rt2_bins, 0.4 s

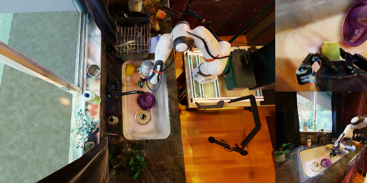R 524 57 -186, 9 30 -95, 29 91 31, 65. Camera 569 446 1233, 0 -22 -98, -100 0 0

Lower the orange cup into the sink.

0 125 119 160 127 128 128 11
